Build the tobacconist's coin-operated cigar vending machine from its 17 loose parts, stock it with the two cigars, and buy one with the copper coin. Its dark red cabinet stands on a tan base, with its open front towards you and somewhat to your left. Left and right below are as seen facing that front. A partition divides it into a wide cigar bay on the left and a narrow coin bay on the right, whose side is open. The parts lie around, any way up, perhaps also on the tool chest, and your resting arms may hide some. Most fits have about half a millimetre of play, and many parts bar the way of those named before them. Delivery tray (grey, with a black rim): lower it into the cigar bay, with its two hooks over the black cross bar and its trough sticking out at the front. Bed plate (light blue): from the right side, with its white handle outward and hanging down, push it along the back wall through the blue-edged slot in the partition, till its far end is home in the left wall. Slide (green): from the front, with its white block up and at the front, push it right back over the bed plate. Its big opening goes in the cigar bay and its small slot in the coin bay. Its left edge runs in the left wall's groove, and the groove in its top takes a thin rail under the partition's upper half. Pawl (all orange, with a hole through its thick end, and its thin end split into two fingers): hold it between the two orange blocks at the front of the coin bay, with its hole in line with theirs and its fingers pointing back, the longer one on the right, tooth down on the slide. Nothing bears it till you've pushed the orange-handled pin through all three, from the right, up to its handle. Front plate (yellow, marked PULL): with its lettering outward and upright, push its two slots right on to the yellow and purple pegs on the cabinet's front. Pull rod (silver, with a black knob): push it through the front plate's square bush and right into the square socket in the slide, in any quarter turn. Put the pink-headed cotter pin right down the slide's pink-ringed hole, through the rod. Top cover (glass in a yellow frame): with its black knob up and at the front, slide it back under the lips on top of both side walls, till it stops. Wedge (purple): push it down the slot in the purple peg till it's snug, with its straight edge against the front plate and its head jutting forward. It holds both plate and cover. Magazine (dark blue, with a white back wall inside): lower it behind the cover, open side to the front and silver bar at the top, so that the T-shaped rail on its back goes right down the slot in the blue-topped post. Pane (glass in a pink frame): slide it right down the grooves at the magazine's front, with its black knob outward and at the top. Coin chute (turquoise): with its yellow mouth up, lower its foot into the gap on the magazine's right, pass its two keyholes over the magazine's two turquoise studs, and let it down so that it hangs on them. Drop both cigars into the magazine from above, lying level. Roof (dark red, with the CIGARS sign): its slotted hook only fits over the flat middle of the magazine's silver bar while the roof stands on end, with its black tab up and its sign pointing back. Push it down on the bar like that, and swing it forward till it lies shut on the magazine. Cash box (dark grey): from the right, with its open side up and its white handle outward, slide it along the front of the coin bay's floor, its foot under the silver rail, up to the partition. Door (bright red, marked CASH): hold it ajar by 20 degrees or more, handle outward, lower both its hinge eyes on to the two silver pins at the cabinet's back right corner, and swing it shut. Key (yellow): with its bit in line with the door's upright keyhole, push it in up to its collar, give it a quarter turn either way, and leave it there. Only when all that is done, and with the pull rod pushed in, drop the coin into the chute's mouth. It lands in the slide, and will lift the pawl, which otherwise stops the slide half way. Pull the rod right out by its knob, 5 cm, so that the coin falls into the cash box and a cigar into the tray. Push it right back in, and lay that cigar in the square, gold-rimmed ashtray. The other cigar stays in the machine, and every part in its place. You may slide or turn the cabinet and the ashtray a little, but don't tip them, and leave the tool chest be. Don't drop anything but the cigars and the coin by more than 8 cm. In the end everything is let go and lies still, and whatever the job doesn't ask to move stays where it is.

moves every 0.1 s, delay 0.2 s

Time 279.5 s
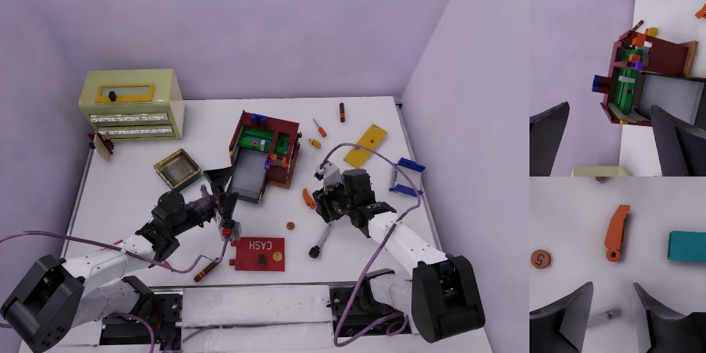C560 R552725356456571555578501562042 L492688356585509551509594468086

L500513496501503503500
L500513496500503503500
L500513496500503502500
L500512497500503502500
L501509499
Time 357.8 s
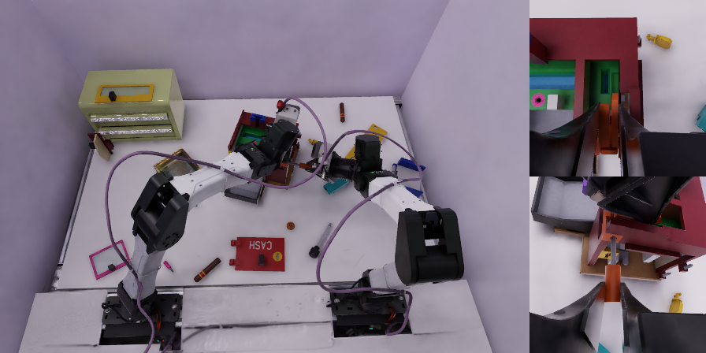C560 R539705379415536538525464590016 L523701397525552582596500471019

R497499502 L502499502
R497499502 L503499502
R497499502 L503499503
R497499502 L503499503
R498499502 L503499503
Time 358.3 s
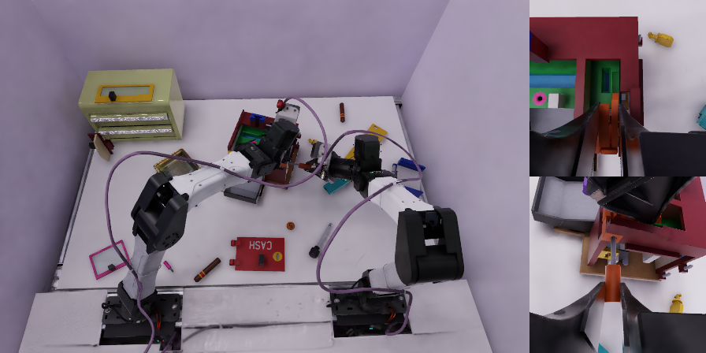C560 R539705379415536538525464590016 L523701397524553581596501471019

R498499502 L503499503
R498499502 L503499502
R498499502 L503499502
R498499502 L503499502
R499499502 L502499502
R500499502 L502499502
R501499502 L502499502
R502499502 L503499502
R503499502 L502500504
R503499501 L502500506
R503499501 L502500507
R503499501 L502501508
R503499501 L502502505
R503499501 L502504503
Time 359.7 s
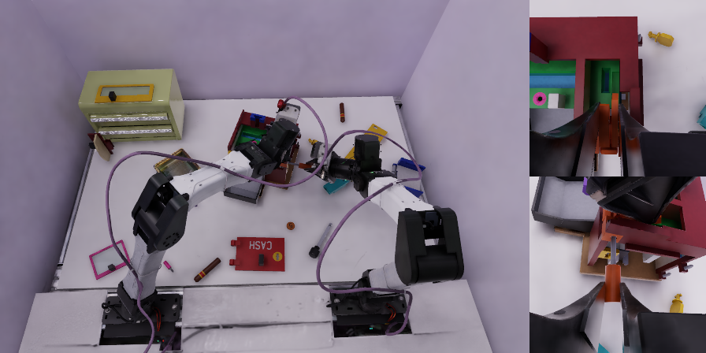C560 R539705379415536538525464590016 L523701397524553581596501470019

R503499501 L501503501
R503499501 L501503498
R503499501 L500501497
R502499501 L500500497
L499498497
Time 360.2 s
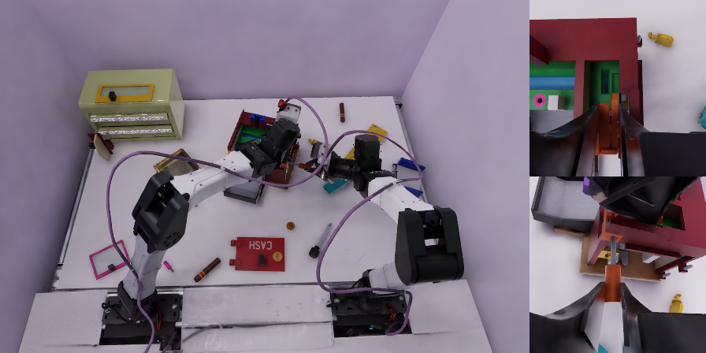C560 R539705379415536538524463590016 L523700398524552582595502470019

L498499496
L499499497
L499499499
L500500501
L500501502
R499499500 L500502499
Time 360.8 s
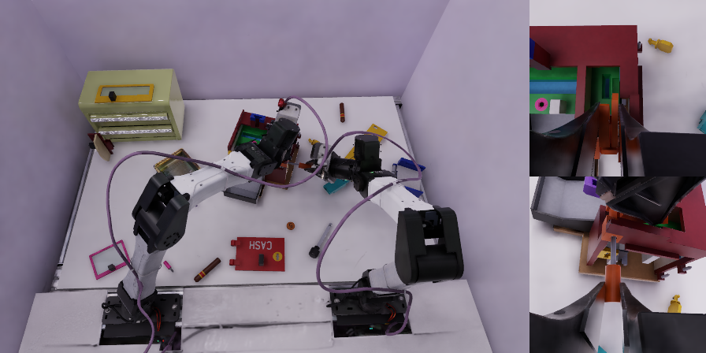C560 R539705379414535538524462590016 L523699398524551583596502471019

R497499500 L500504497
R496499500 L500505496
R495499501 L500506495498500498490
R496499501 L499506495497500498490
R497499502 L499507494497500498490
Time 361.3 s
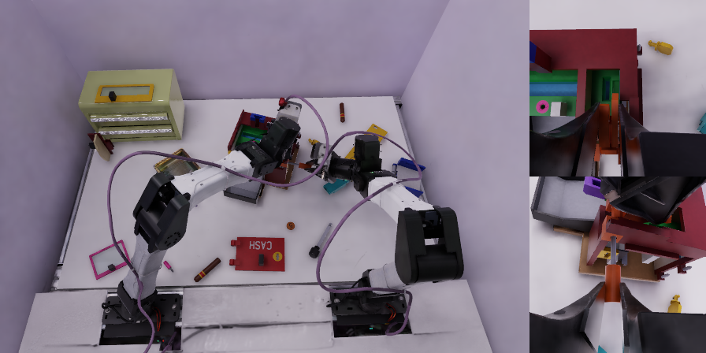C560 R539705379414535537524462590016 L523698399524550583596502471019

R497499502 L499510492495501499490
R497499502 L499511492495501499490
R497499502 L499511491495501499490
R497499502 L499510492495501499490
R497499502 L499507492495501499490
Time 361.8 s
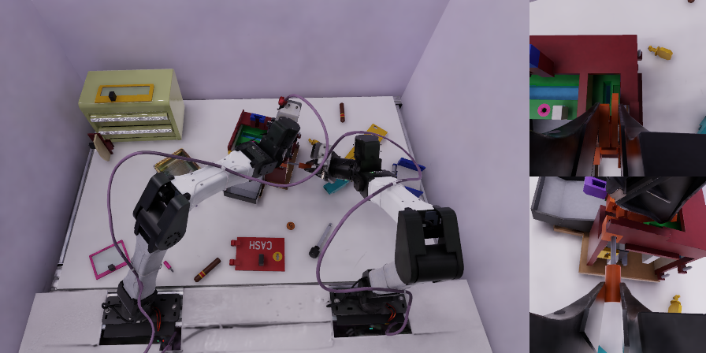C560 R539705379414535537524463590016 L523698400524548584596502472019

R498499502 L500504493496502500490
R498499502 L500503493496502500490
R498499501 L500503493497502501490
R498499501 L500503493497502502490
R498499502 L500503493498502502490
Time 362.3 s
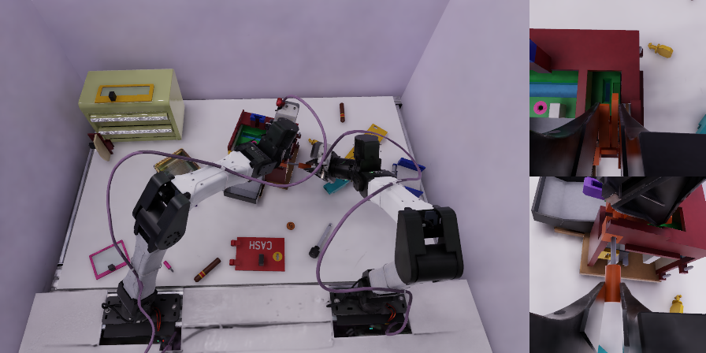C560 R539705379414535537524464590016 L523700400524549583596499472019

R498498502 L500502493498502502490
R498499501 L500502493498501502490
R498498501 L501502494
R498499501 L501502494
R498498502 L500502494
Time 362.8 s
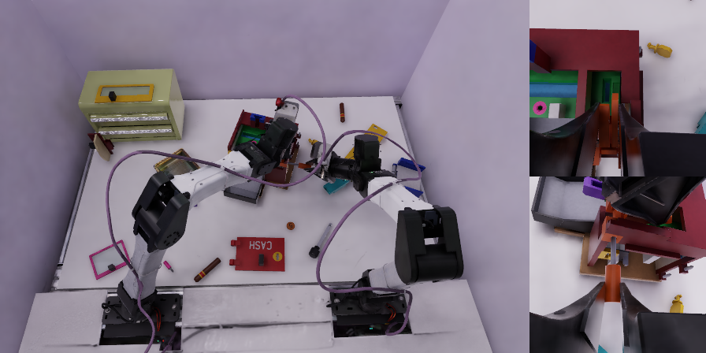C560 R539705379414535538525464590016 L523700400525549583596499472019

R499499502 L500502494
R498498501 L500502494
R498498501 L501502494
R498499501 L501502494
R499499501 L501502494
R498498501 L500502494
R500498501 L500502494
R502498500 L500502494
R503499499502501499490 L501502494
R505498498 L501502494
R506498498 L500502494497501502490
R507499497 L499502495496501503490
R507499497 L498502495495501503490
R507499497 L498502494494501503490
R506499497 L498502494493501504490
R506499496 L498502495493501505490
R505499496 L498503495494501505490
R505499496 L499506497496500504490
R504499496 L499508499498500504490
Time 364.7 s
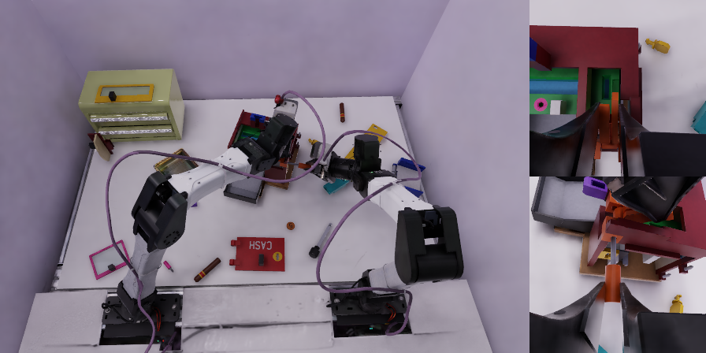C560 R539705379415536538524463590016 L523698398526554580596497471019

R501499497 L499505503500499503490
R499500498 L500501507503499502490
L501499509503499501490
L501499509503498501490
L501499509503498501490
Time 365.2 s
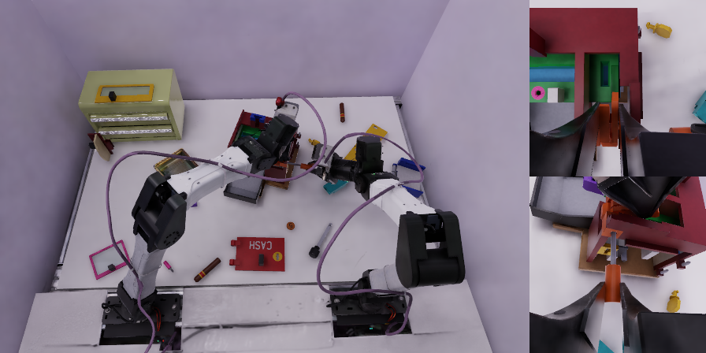C560 R540705378415536539525462589016 L522700396526559577595498470019

L501499509504499501490
L500499508504499500490
L500498507504498500490
L500498507503498499490
L499499506503498499490
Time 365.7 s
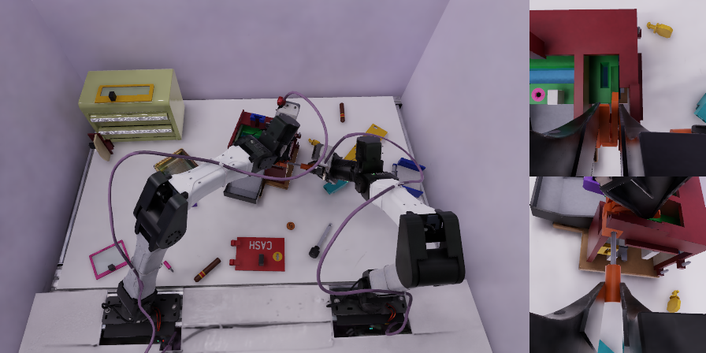C560 R540705378415536539525462589016 L523700396525559577595499469019

L499499504
L499499502
hold
L498502499
L498502499
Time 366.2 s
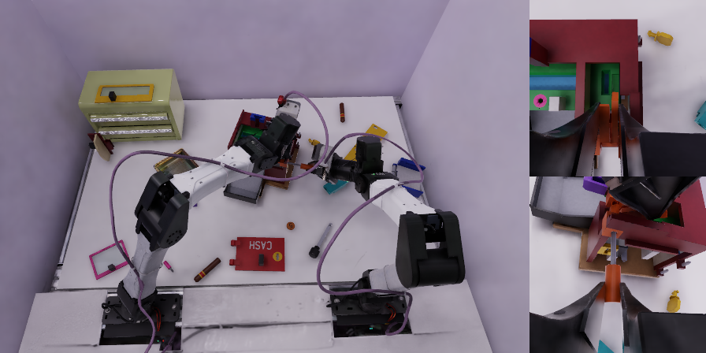C560 R540705378415536539525462589016 L523700398524556579596500471019

L498502498
L498502498
L498502498
L498502497
L498501497
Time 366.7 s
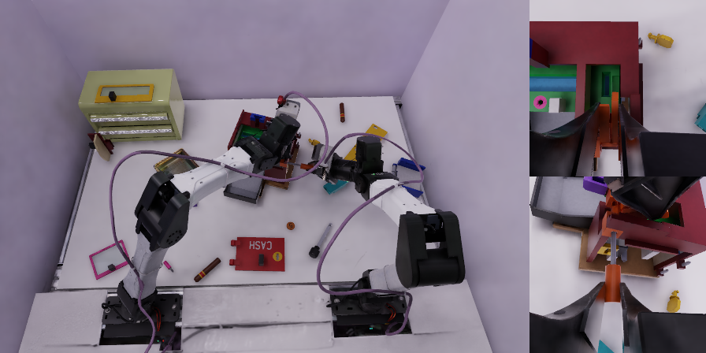C560 R540705378415536539525462589016 L523700398524555580596500471019

L498501498
L498500498
L499500498
L499499496
L499498495
L499497495
L499495494
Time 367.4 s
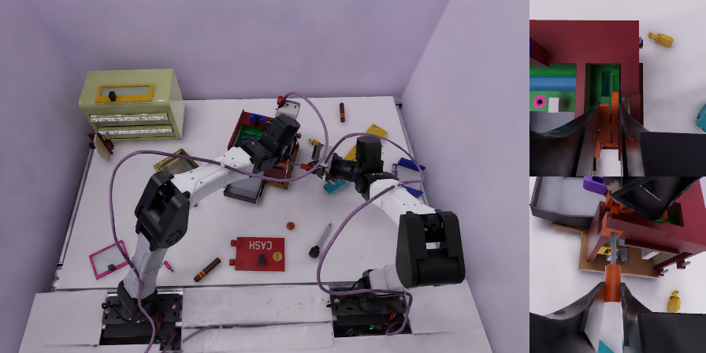C560 R540705378415536539525462589016 L523700398524556580596499471019

L499494494
L498492493
L499492494
L499492494
L499492494
L499492494
L499492494
L499492494
L499492494
L499492495
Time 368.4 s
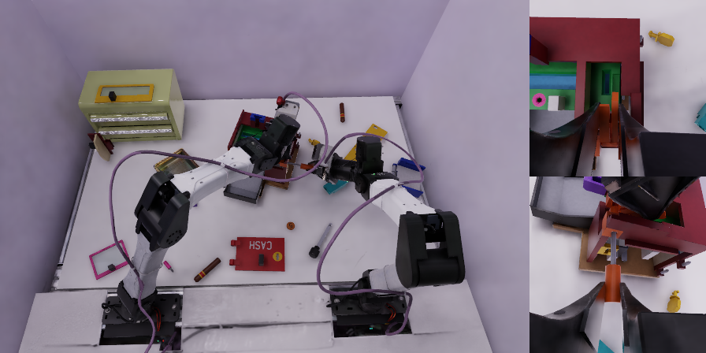C560 R540705378415536539525462589016 L523701398524557579596499472019

L499492497
L500493499
L500494501
L500495502
L501495503
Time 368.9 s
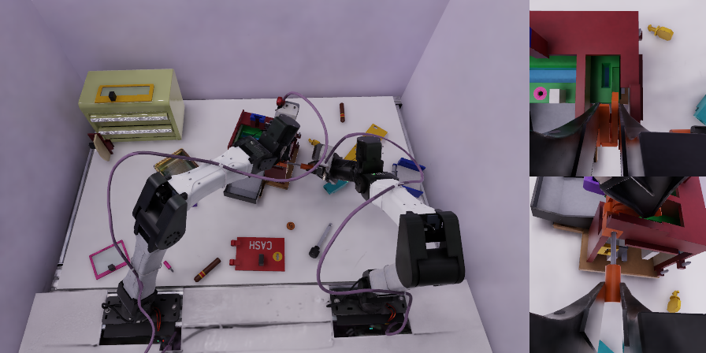C560 R540705378415536539525462589016 L522700396524558578596499471019

L501496503
L501496503
L501496503
L501496503
L501496503
L501496502
L501496503
L500496503
L500496504
L500495505
L500495505
L500494506
L500493506
L500493507
L499495506
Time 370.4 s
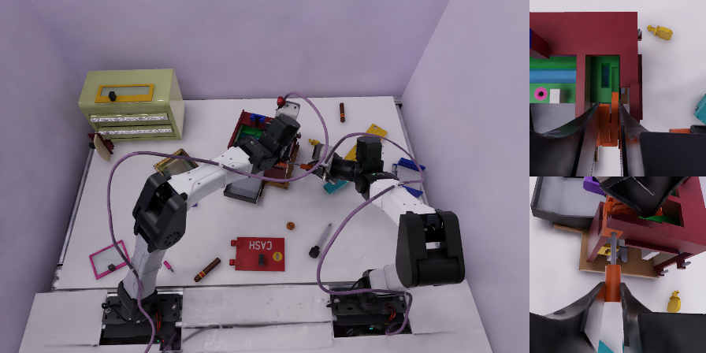C560 R540705378415536539525462589016 L522699396524558578595500470019

L499499505
L499502504
L499502504
L499502504
L499503503
L498505503
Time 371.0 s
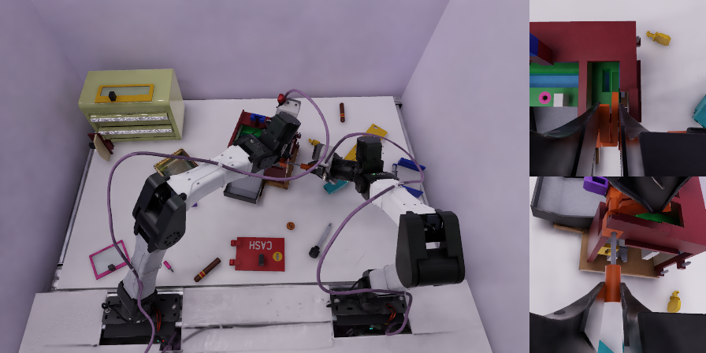C560 R540705378415536539525462589016 L523696397525556579595500470019

L499507502
L499507502
L499507502
L499507502
L499507502
L499506501
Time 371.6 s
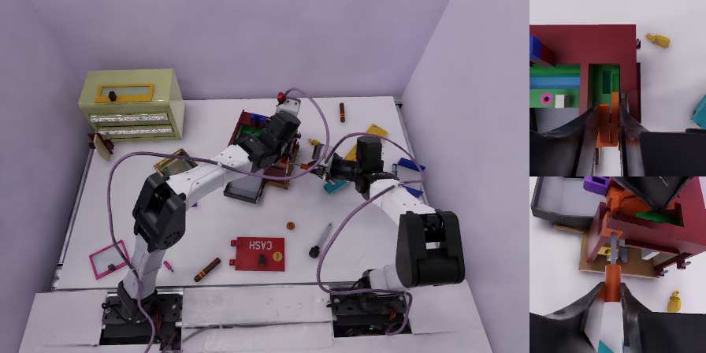C560 R540705378415536539525462589016 L523696397524556579596500471019

L499506501
L500506501
L500506501
L500506500
L500506500
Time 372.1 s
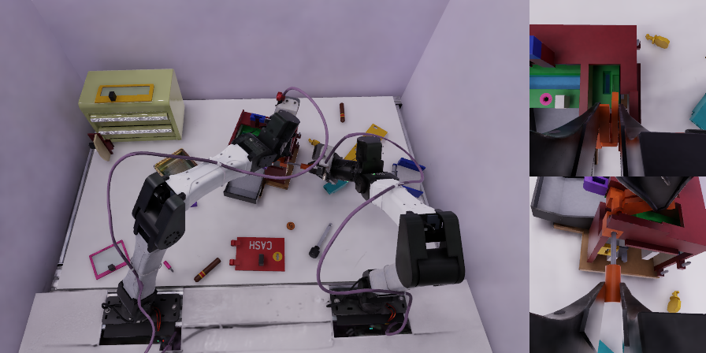C560 R540705378415536539525462589016 L523696397525556579596499471019

L500506500
L500507499
L500507498
L500507498
L500507497
L499508497
L499508496
L499509496499500502490
L499509496
L499509496
L499508496
